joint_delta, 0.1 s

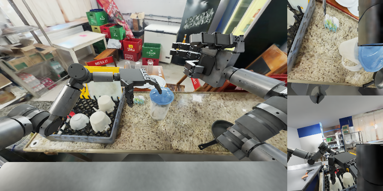R joints 154 -96 41 119 -5 -103 -46, 401 -149 587, -11 98 16, -55 -19 82, 162, tips -101 3 163, -213 -171 120, -193 -197 120, -51 -80 42, -35 -101 41. L joints -144 -91 -65 71 102 61 45, 428 29 307, -16 4 -99, 81 -57 -16, 163, tips -105 8 160, -200 183 118, -178 207 118, -47 84 41, -28 103 41. Torso joints 60. Base. Camera 35 1 744, 68 -1 -73, 0 -100 1

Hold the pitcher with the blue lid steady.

Rt500500500r500500500 L468457500476513544503499t500500500i500500500m500500500r500500500
